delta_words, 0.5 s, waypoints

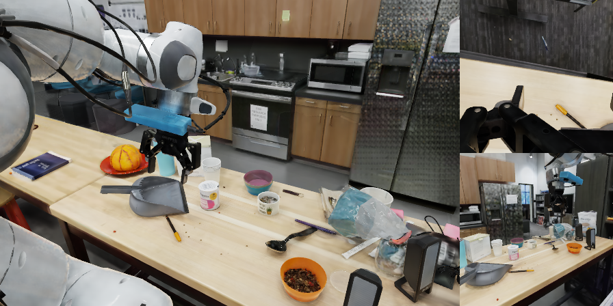R -161 359 615, -20 97 -15, -91 -13 39, 89. Camera 679, -1 43 90, 100 3 0

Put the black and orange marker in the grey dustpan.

R left 31 down 157 away 140 tipaway 9 ccw 34 tipright 5
